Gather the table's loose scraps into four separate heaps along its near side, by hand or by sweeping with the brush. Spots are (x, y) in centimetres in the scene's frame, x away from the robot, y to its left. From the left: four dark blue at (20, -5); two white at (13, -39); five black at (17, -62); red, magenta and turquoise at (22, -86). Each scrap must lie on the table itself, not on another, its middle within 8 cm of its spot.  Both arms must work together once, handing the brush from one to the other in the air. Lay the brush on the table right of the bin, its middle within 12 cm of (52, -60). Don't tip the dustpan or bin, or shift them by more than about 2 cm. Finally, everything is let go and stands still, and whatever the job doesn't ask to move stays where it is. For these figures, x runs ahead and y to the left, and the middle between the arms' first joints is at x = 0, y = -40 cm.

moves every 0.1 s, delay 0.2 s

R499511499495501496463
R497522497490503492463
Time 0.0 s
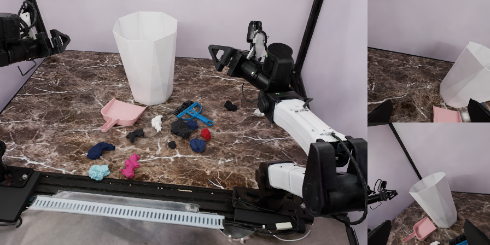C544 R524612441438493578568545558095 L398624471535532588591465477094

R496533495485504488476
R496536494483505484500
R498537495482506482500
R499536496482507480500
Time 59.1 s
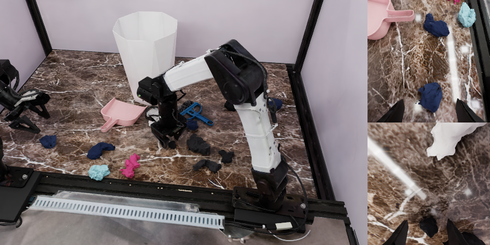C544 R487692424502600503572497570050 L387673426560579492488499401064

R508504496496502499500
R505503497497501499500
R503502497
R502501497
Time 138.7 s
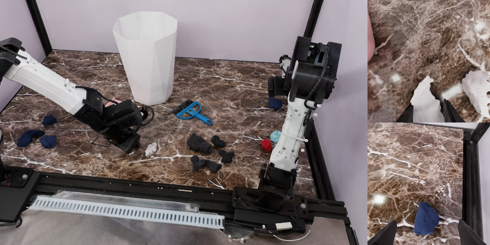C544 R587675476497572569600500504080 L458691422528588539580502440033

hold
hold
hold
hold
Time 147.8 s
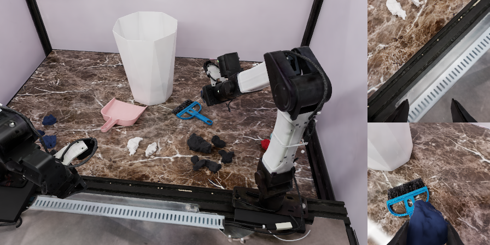C544 R519672462466569564590504544043 L432668368536587533564502424052

R458493499505497502500
R457492501505496502500
R456488503505496502500
R455485505506496503500
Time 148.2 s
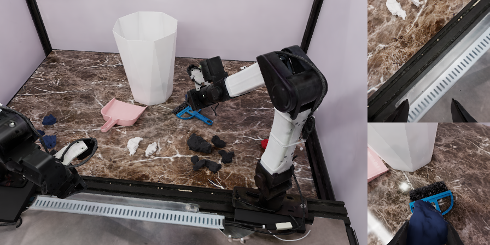C544 R505673458462569562587504550043 L432668368536587533564502424052

R454485504506496503500
R454487502505496503500
R455489501505497503500
R454488501505497503500
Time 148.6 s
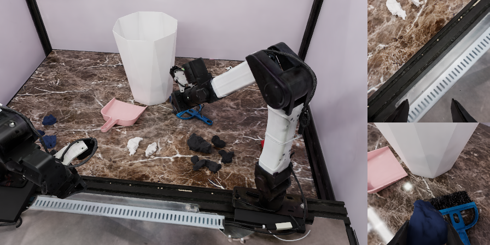C544 R491673456457567560583503556043 L432668368536587533564502424052

R453488501505496503500
R454488502505496503500
R453488502505496504500
R453489501505496503500
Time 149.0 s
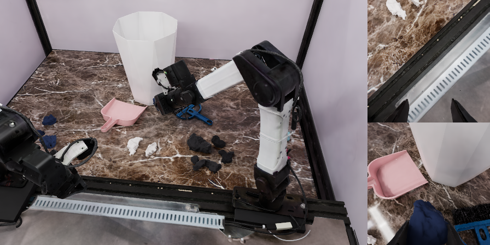C544 R477673453452566557579503562043 L432668368536587533564502424052

R453489500505496503500
R452488499505496503500
R452488499504496503500
R454489499504496503500
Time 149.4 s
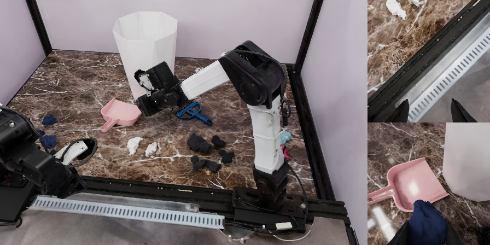C544 R463672451447565555574503567043 L432668368536587533564502424052

R454491498503495503500
R455495496503495501500
R456496496502495501500
R455496494502495500500
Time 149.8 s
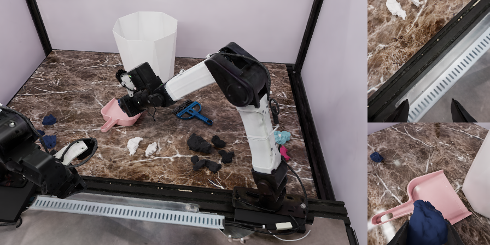C544 R448670449442561554569503572043 L432668368536587533564502424052

R455496494502495500500
R457496494502495500500
R456497494502495500500
R457499493502494500500
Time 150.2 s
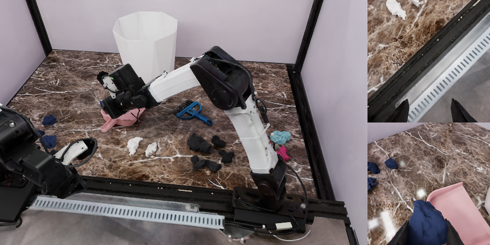C544 R434670446437559550564503576043 L432668368536587533564502424052

R457499494502494499500
R457502494502494499500
R456504493502493499500
R457506493502493499500
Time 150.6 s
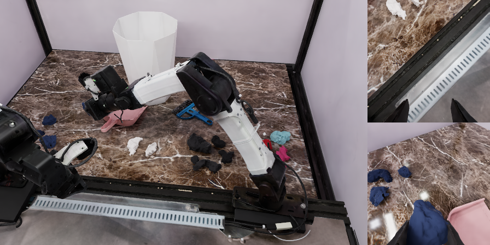C544 R420670444433558547560503580043 L432668368536587533564502424052

R458512494502492498500
R458516495502492498500
R460519496502491498500
R467525499502492498500
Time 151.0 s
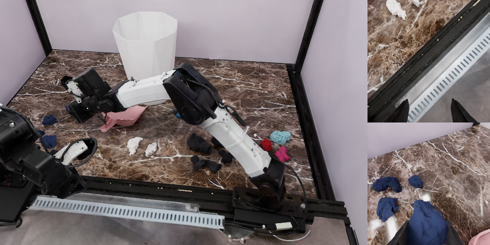C544 R406672443430556545556503583043 L432668368536587533564502424052

R475528500502492498500
R482527501502493498500
R485521501502494498500
R487514502502495499500
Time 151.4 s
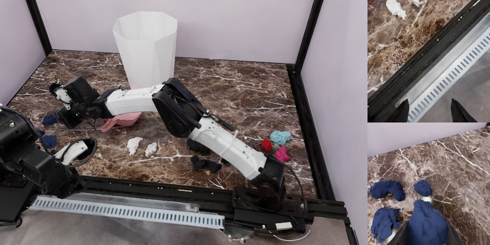C544 R396680444428556542551502586043 L432668368536587533564502424052

R491504502502496500500
R493503501501496500500
R495503502501497500500
R494504503501497500500
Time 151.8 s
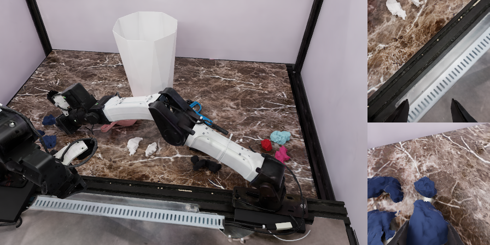C544 R392686444427556540548501587043 L432668368536587533564502424052

R495508503
R496509503
R496509504
R498506503
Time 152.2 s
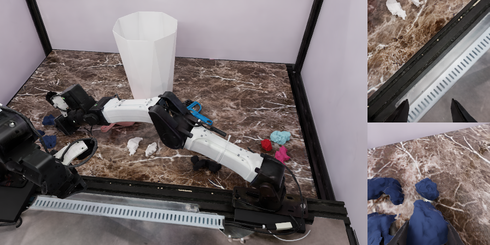C544 R390688444426556539548502588043 L432668368536587533564502424052

R499503503
R501501502
R500498503
R500497503
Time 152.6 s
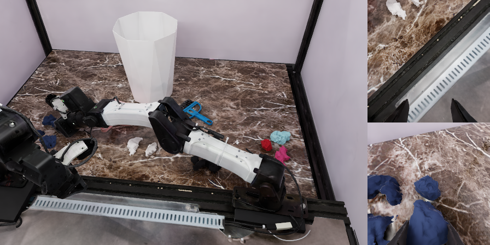C544 R390690444427556538547501588043 L432668368536587533564502424052

R500497503
R500499502
hold
hold
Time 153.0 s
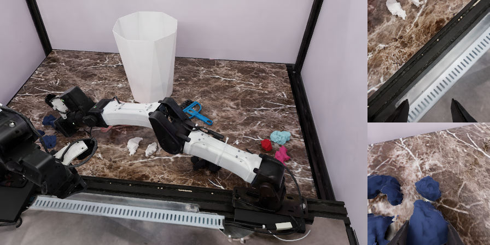C544 R389690444427556538546501589043 L432668368536587533564502424052

hold
hold
hold
R500500501500501500518
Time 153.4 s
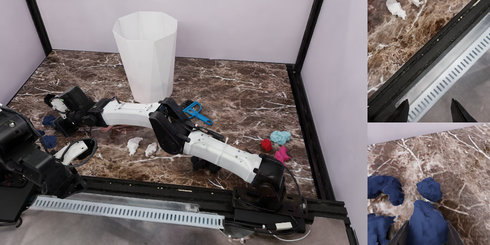C544 R389690444426556537545500589043 L432668368536587533564502424052

R500500501500501500518
R509485497500501499515
R519471493499501498500
R537459492496503495500
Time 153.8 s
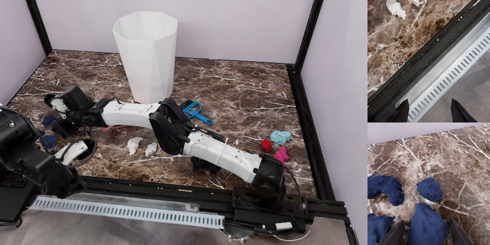C544 R389690444426556537545500589060 L432668368536587533564502424052

R548441494495504494500
R548439500496504497500
R549445506497505498500
R549458509497505498500
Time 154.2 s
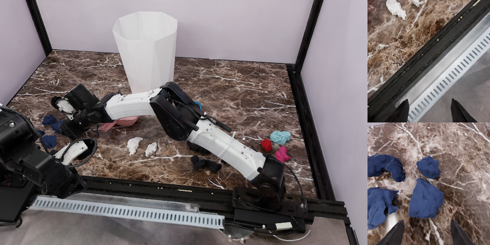C544 R400688440433566534546500589060 L432668368536587533564502424052

R552476508495505495500
R552485505494504494500
R551486503494504494500
R552483503495503495500
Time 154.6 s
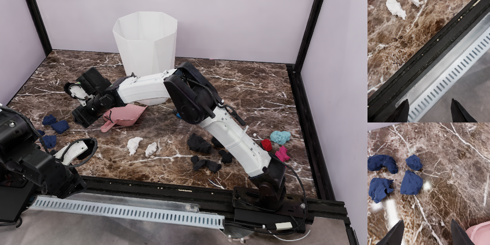C544 R414679443438570535550500587060 L432668368536587533564502424052

R552480504495503495500
R551480504496503496500
R552482504496503495500
R553487502495502494500
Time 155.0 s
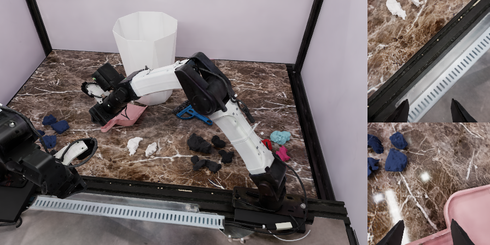C544 R428679444445577533553502585060 L432668368536587533564502424052

R553489501495502494500
R553490501495502493500
R555490500495502493500
R553490499495501493500
